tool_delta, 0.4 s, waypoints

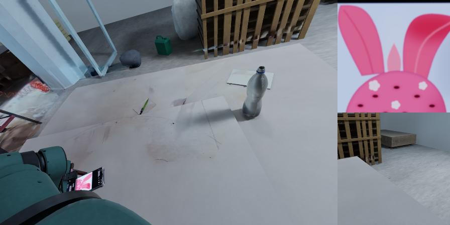R 512 332 -39, 58 -2 82, 82 1 -57, 86. L -478 524 176, 30 95 11, 33 0 -94, 78. Base. Head 37 52. Camera 647, -17 72 67, 97 23 0

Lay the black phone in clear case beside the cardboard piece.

R500500500500500500500 L505499487500500501459 B500500500
